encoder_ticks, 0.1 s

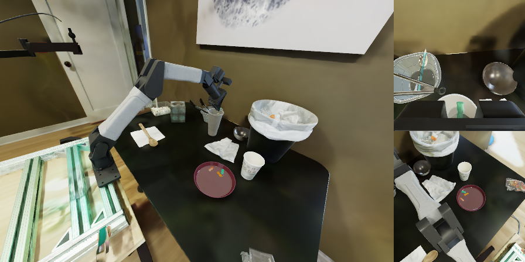R joints -3 140 130 -34 0 -1, 618 -29 191, 72 -3 -69, -4 -100 1, 8. Camera 34 -481 514, 57 60 -56, 76 -65 6
2017,3640,3524,1666,2045,2040,8

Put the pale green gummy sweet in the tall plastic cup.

2025,3655,3515,1683,2050,2048,2
